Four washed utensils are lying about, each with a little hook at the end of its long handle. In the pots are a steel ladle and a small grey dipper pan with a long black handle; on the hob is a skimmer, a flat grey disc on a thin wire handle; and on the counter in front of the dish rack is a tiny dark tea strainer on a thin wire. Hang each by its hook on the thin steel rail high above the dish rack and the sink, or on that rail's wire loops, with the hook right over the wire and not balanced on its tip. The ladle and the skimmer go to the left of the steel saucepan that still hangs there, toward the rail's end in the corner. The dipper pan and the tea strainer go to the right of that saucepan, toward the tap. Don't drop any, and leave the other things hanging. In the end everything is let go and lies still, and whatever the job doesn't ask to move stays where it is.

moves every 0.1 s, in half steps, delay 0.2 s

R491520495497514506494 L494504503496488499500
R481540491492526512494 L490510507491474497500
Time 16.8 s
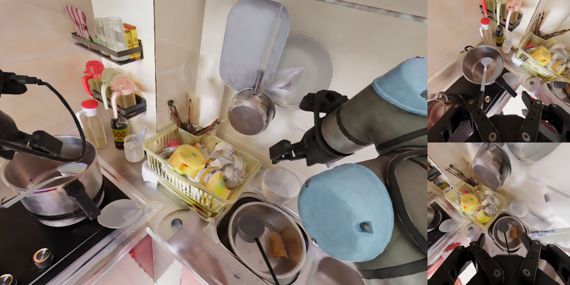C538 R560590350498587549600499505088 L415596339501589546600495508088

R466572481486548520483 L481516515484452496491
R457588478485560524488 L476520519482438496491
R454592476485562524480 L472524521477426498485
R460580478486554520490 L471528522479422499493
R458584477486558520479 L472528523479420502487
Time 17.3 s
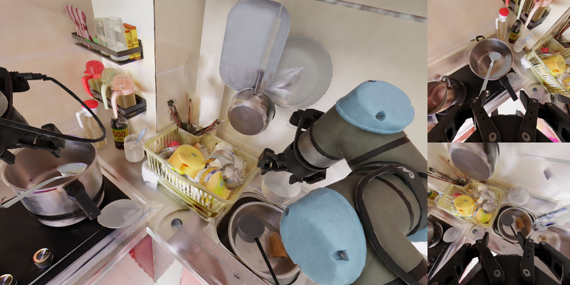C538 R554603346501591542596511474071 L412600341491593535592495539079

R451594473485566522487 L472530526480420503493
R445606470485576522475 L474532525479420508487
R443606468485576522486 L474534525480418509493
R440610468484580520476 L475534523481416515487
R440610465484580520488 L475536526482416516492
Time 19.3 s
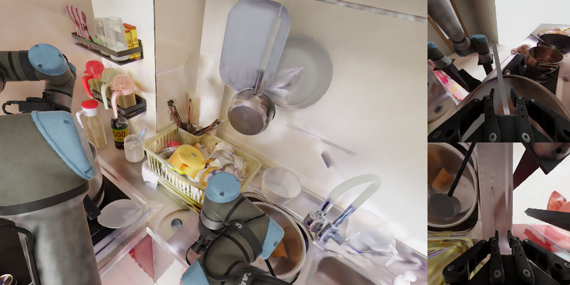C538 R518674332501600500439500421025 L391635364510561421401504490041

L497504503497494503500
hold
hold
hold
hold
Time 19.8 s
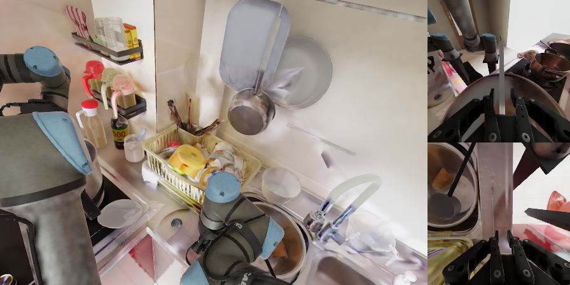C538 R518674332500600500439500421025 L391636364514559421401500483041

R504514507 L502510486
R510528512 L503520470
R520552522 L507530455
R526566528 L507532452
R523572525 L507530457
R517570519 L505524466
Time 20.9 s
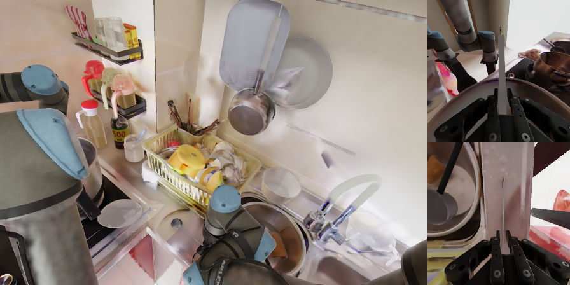C538 R523693338500600500439501421019 L392644353513559420401500484021

L503466494500500500483
L502440486500500500483
L504426479
L503412470
L505406466
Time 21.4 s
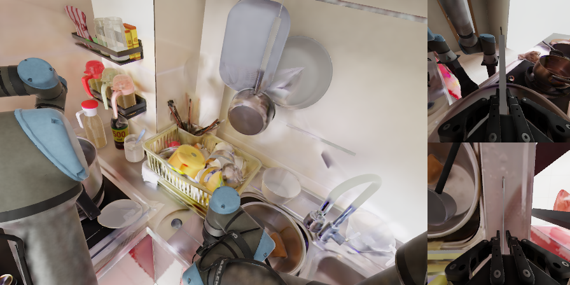C538 R523694338500600500439500421018 L393636351513559420401500484017

L505408463
L506412464
L504432473
L502450480
L500476492
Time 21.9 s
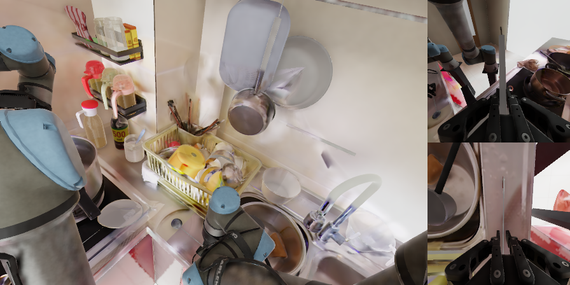C538 R523694338500600500439500421018 L394617344513559420401500484017

L498488496
hold
hold
hold
hold
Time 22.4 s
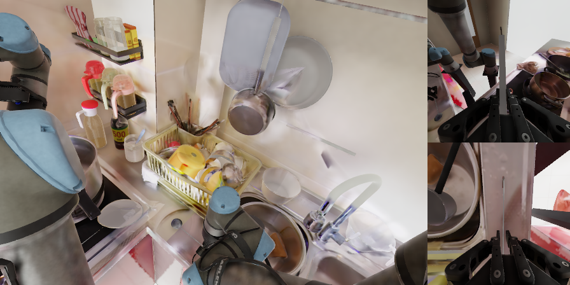C538 R523694338500600500439500421018 L394613342513559420401500484017

R500500500499500501495 L503486500510512501490
R500502500499502501495 L507472498520524502490
R500504500500502500482 L520448502537548502490
R500504500500500500486 L527434506547562500490
R501502499500500500487 L542428523554578499490
R500500500500500500490 L500500500500500500490
R500500500500500500490 L500500500500500500490
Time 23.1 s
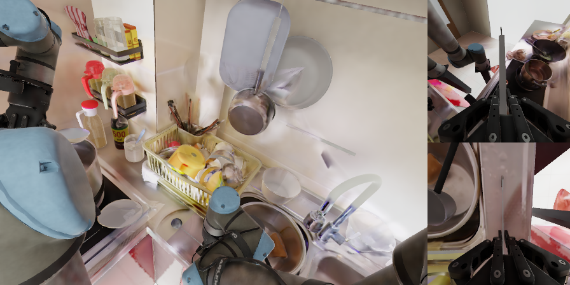C538 R523694338500600500438500421010 L398603343490577437401500515017

R501498499500500500490 L490508496494490500490
L513480504514522500490
hold
hold
hold
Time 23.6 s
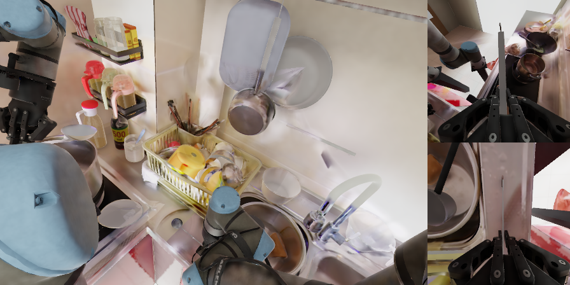C538 R523694338500600500438500421010 L398601344486579441402499521017

hold
R496478493 L509496511504512501490
R491456489 L517490519509526503490
R484424482 L533480537517552505490
R482412478501498499490 L544472547523566508490
R501392476513482493490 L557464562527582509490
R519386477524466487490 L563458568526588511490
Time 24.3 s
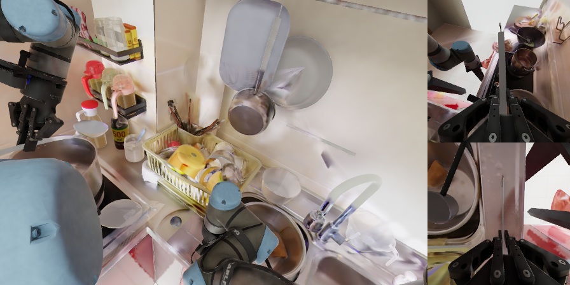C538 R522685335500600500438500421010 L402599348473583450409495541017

R549378495532450481490 L568454573526592513490
R565378510535444478490 L571454576526590513490
R583380529532446475490 L573454575524586515490
R584384533529448475490 L575452574523584516490
R587386539526454472490 L578452572522582518490
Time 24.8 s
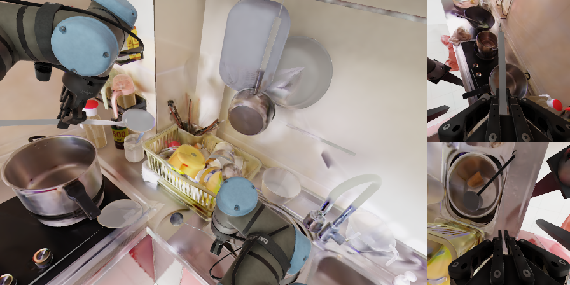C538 R530659333510597522467524409010 L417590365446584498457474587017

R589388540526456472490 L578452572523580519490
R590386542526460470490 L582454570522578521490
R590388542525460468490 L584452569523578522490
R587386539525462465490 L585454567523576525490
R586384537525464463490 L585454567525574526490
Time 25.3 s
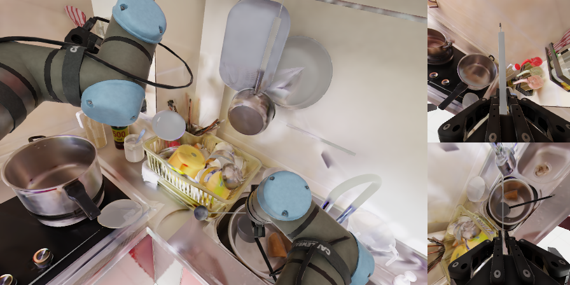C538 R551633342518587546508546411010 L435579382450572548521456587017

R584382533526468461490 L587454566525572529490
R584380530526470458490 L588454564525572529490
R583378526526472455490 L588458564528570532490
R581374522526474453490 L588458564529570533490
R578372516524478451490 L589458563532570536490
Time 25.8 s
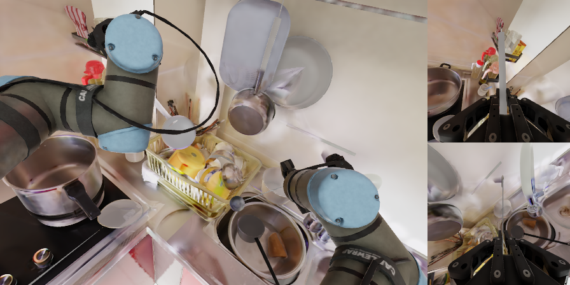C538 R570607350527568568546553429010 L455568397476550583574453549017

R578370514524480448490 L591458561533570537490
R574368509523484444490 L594462561538570539490
R571368504523488441490 L592464560539570540490
R565368498521494440490 L588464553541566539490
R565366496521496440490 L579468548538562536490
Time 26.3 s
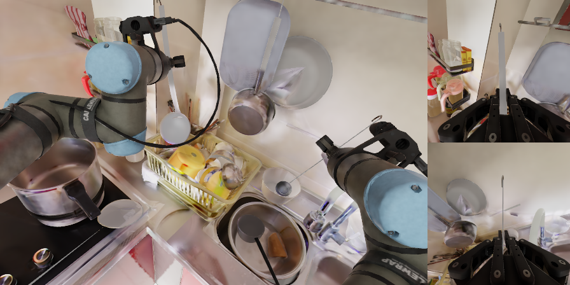C538 R588577353536540584576539449010 L476559412517524596596474489017

R556370493518502440490 L559476534530546526490
R552374489517504442490 L540482524522534518490
R537404491512506456490 L519492509512516508490
R527430492508504469490 L507496504504506504490
R510468498504502487490
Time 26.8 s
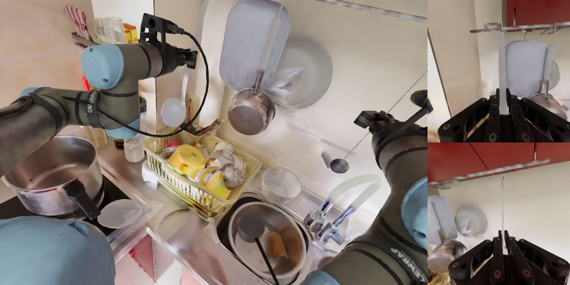C538 R601548352547507588588507453010 L491553420550509586586502449017

R504486498503502494490
hold
hold
hold
hold
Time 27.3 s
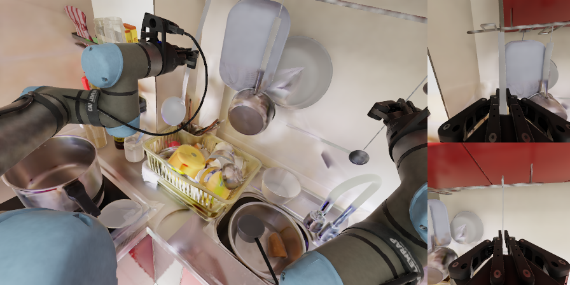C538 R604541351549500587587500451010 L491553421551508586586503448017

hold
R509488514 L512496517493500504490
R519476526497500500490 L521492533488502510490
R528460537 L531484554479502516490
R529456539496500502490 L534484563478500518490
R529460539 L540478563482500513490
R529468536 L540478557490500507490
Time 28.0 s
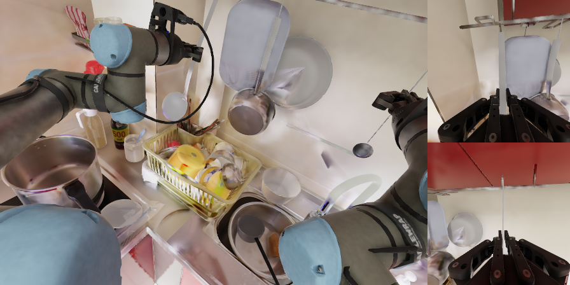C538 R607537356549501587587500451010 L495551427551519584585504447017

R523480533 L534474549
R523484531 L529470542501500499490
R522492529 L521464531507500496490
R523494528 L515460522511500491490
R521498528 L506468508518500487490
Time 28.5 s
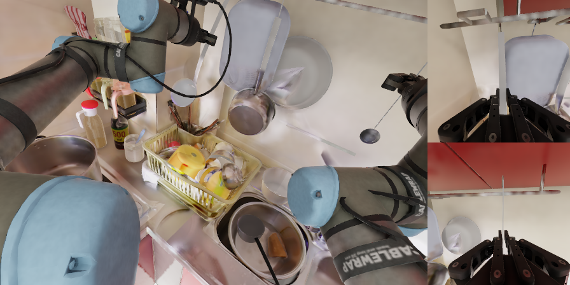C538 R613531365549502587587500451010 L503543439550525583585505447017

R520498525 L499480499522500482490
R515506519 L500500503524500481490
R509512511 L505510513524500481490
R503520503 L513520524522500482490
R500522500 L518524525522500482490
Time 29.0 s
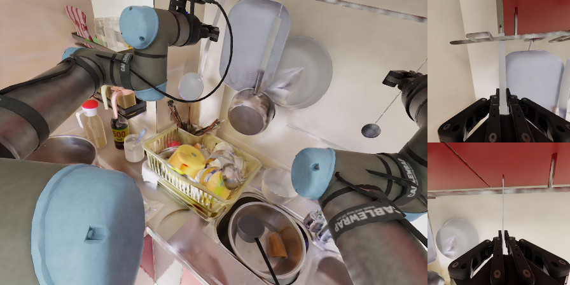C538 R617532369549502587587500451010 L504539440552507585585504448017

R498520496 L519524526521500484490
R498518496 L518520525521500484490
R498510496 L516518524515500487490
L515516522514500488490
L512514520511500491490
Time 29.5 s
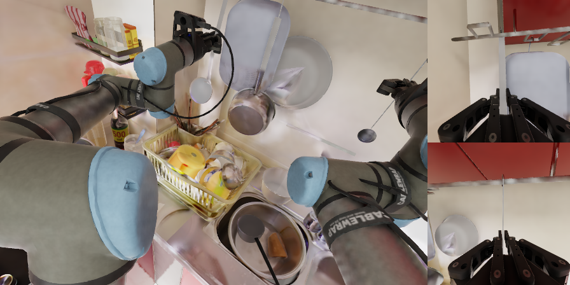C538 R617537369549502587587500451010 L508543445552485584585502448017

L510512518511500491490
L507508513506500494490
L504504507
hold
hold
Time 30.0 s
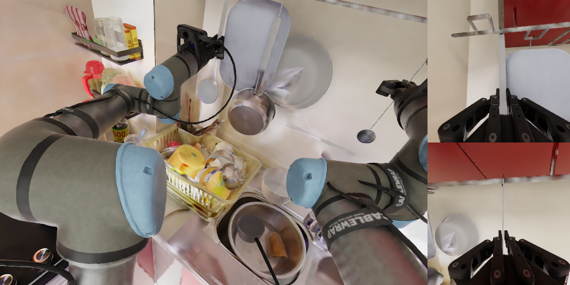C538 R617537369549502587587500451010 L510546448550475583585500448017

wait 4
R499500499500500500514 L499502499500500500514
R497500497500500500513 L497502497500500500508
R494500492500500500513 L496502493500500500508
R493502487500500500505 L493498487
R481502462 L479494464
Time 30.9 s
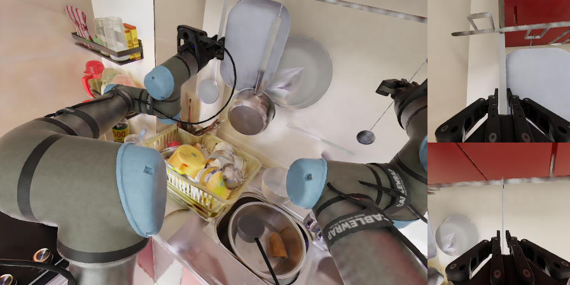C538 R617537369549502587587500451020 L510546449550475583585500448025

R469502440 L466494443
R456516425497502511500 L444500411493494493500
R453532428496504524500 L431508393487490488500
R464568460493510545500 L415528383468480470500
R474592489492516555500 L409542386458472457500
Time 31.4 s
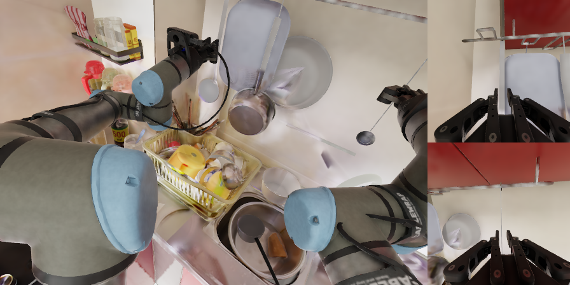C538 R610538358549505587587503451022 L503547437548477584586496450025

R481622515489524561506 L407560392451466450500
R478632518489528558506 L405566393454464453500
R475646523489532555507 L407574398456466453500
R471650525489534553500 L407576398458464454500
R465654525487538548500 L408580399461464454500
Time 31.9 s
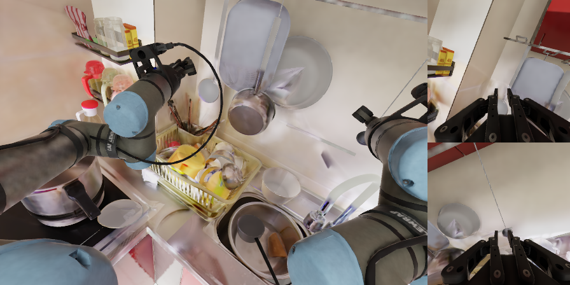C538 R604562356554534577570533436028 L482560412522496598586454479025

R464654521486540547500 L410580398462462456500
R462654517486546544500 L411584399464462457505
R462652514487548543500 L414586399465460458505
R461652507487554540506 L414588399466460460506
R460652501487554537506 L415588400468458458500
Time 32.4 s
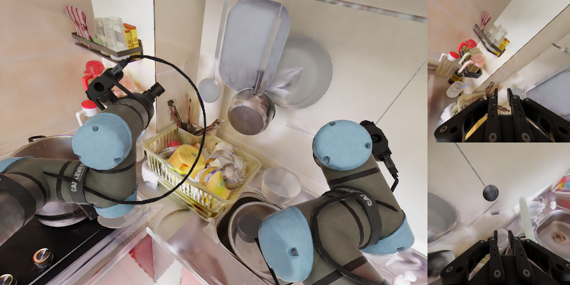C538 R596597361557562554530545416029 L462579389496525597564427521027

R462652494484560534507 L415590400469456460500
R462652491482560533500 L417590402469454460500
R463652484480566530500 L418594400469452463500
R463650478479568527500 L421594400469450463500
R468650473477572525500 L425600401468448464500
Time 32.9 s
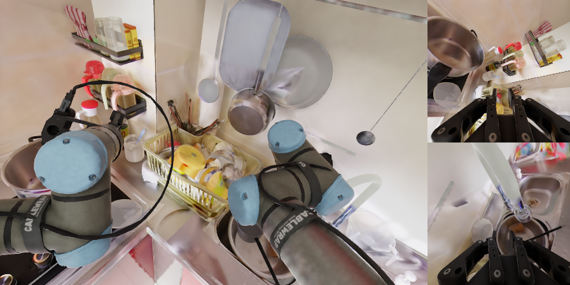C538 R587632360553583519477536409036 L442600366477553582525422558031

R468650470477574525500 L427602403468448464500
R472652468471578525500 L434610407468448464500
R472652468469580523500 L438612408468446464500
R475642477464578521500 L447620414467446463500
R474632481462574517500 L451624415465448461500
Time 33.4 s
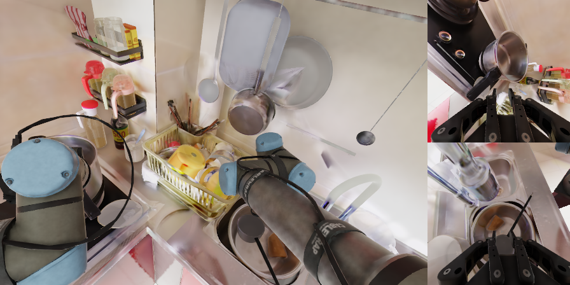C538 R580666354533591475425510435036 L426624344469579552476440576031

R479598491468556511500 L463634426462448461500
R486572492475540506500 L471638431461448460500
R494532497487520502500 L486638448461452463500
R499514499494508500500 L493630458464456466500
L499600475471470475500
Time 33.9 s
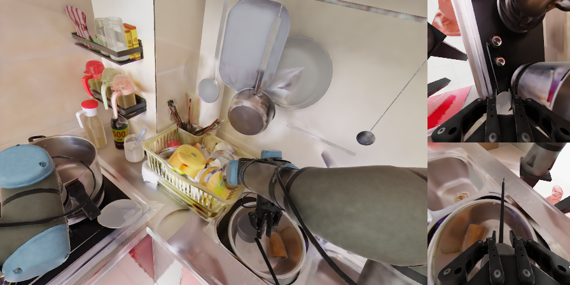C538 R575690351505583445403490476036 L417653327482597514431477569031

L501572482480478484500
L503534491491490492500
L501514496497494497500
hold
hold
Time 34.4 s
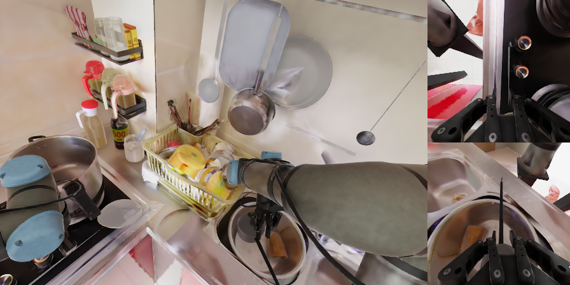C538 R575691351504582443403490478036 L416671322496600494417500555031

hold
R503516491500502500500 L494514503
R504532484499504501500 L489528509
R505548474 L478552515
R505552472 L474566519497500500500
R503546470 L475572515
R502538474 L480568512
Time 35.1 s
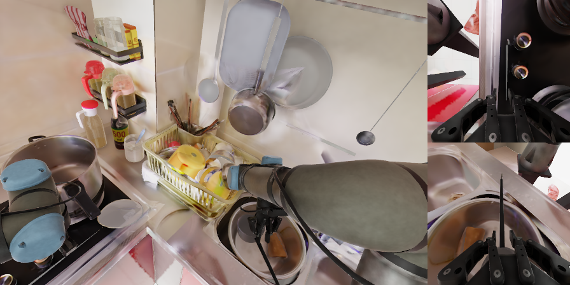C538 R575696348503582443403489479036 L414677324496600495416500555031

R501522484500502500495 L489554503500500500493
R501510493500502500495 L494544500500500500493
R501502499500502500464 L499522499500500500493
R501502499500500500468 L499510499
R500502500500500500469
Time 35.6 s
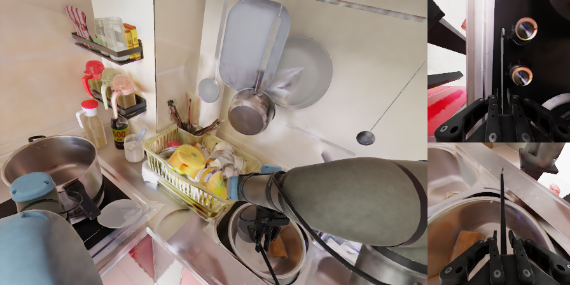C538 R576702344502582443403489480031 L410690325496600494416500555024

R500500500500500500484
R500500500500500500486
R500500500500500500486
R500500500500500500486
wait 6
R499484499
R497468494
R491444486
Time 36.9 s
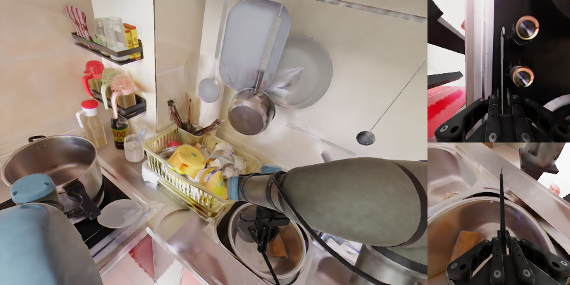C538 R576702344502582443403489480015 L410691325496600494416500555024

R488434480
R484424468
R483424462
R484436468
R487450476
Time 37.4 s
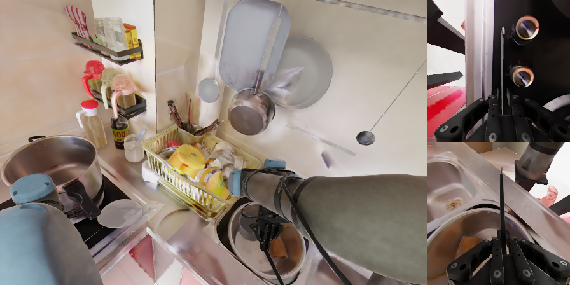C538 R574689339502582443403489480015 L410691325496600494416500555024

R493474487
R497488494
hold
hold
R504490493506486497490 L501506499
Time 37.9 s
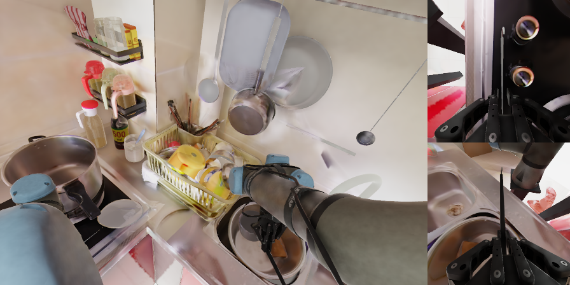C538 R572681335502582444403489480015 L410691325496600494416500555024

R510478484514474494490 L500514497
R513460471528450491490 L500512497499500501495
R515450467537434491490 L499506499499500501495
R501450467535416495490 L500500500500500500476
R488458475532408498490 L499500501500500500481
R470470485527404504490 L500500503500500500481
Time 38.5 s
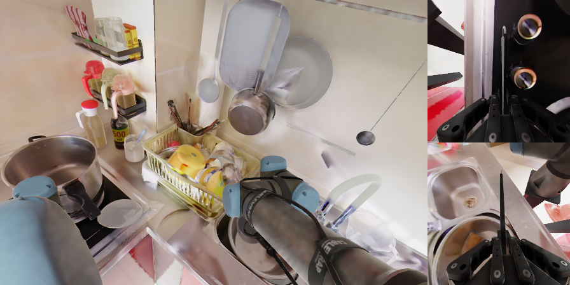C538 R574674330523590463414500448015 L410693325495600493416500555019

R463476495524402506490 L501500501500500500490
R454478511519402507490 L501480499500500500490
R451478520520402505490 L503458494500500500490
R450468535523402505490 L519438480
R450458547526404505490 L533436465
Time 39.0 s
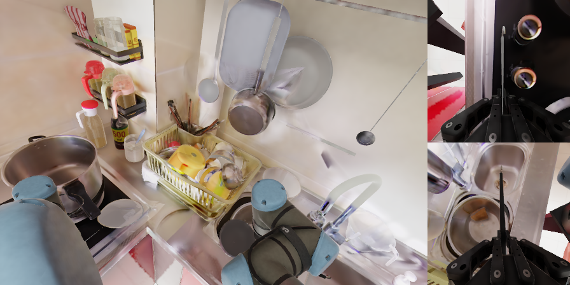C538 R567667328532595505474514404015 L411691324496600493416500555011

R460440559530414501490 L553430453503508503490
R470430563534424496490 L561430448506514506490
R487420563534438491490 L563408460513540518490
R493416560534446488490 L557390477521560528490
R504412556535458484490 L555374503525576532490
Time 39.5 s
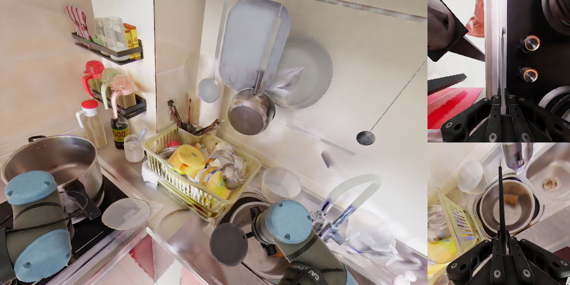C538 R557655340515589543540535415015 L420675316492600496420496560011

R508408555536462482490 L553374517526574530490
R517410552536468476490 L549372538525572529490
R521410550538472475490 L546374547526568528490
R524408545537478472490 L543380565525564526490
R527408542536482471490 L542386575526562525490
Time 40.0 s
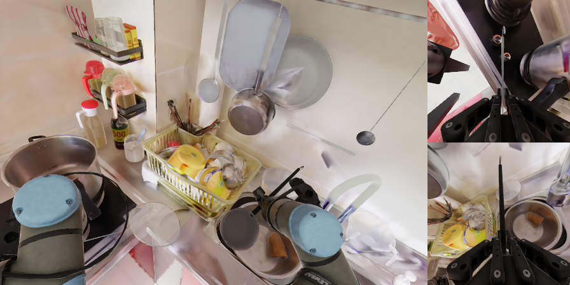C538 R559635353508572569570546445014 L432647318475594525468468589011

R526406536536486468490 L539394590525558523490
R528404535537488467490 L538398594525556523490
R525404529537492467490 L537406601523552522490
R525404526536494465490 L538408605523552522490
R522402521535496467490 L537412609523548522490
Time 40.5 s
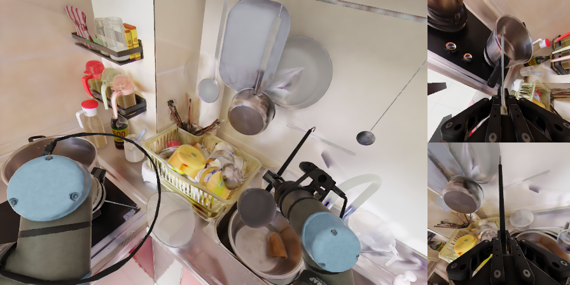C538 R565614361512545588586539468014 L441622337477581554518449584011

R523402516535498467490 L537414609523548522490
R522400512536502468490 L537418609523546522490
R520398508536506468490 L535418611523546522490
R518398501533510468490 L537418612523544522490
R518396495533510468490 L537418612525544523490
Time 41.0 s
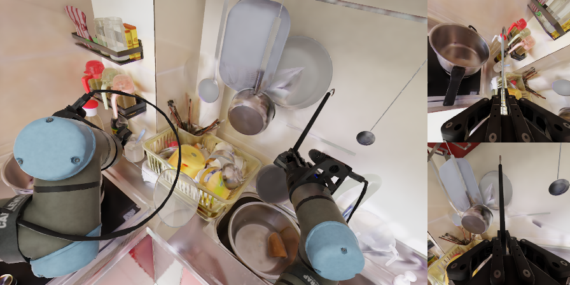C538 R570591366519514597595522478014 L449602362489565575556442559011

R517398491533514471490 L538420611526542522490
R515398490532516472490 L540420612527542523490
R510418490525514480490 L540420612527542523490
R508434491518510484490 L540420612526542525490
R504466496510506493490 L540422612529542525490
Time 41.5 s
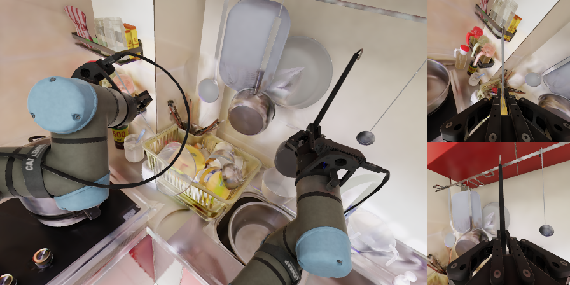C538 R574568364529483594596506472014 L458584388507548587581446523011

R501484499 L541426614529542525490
L541428614533542526490
L543428615535542525490
L543430615537542525490
L544432616537544525490
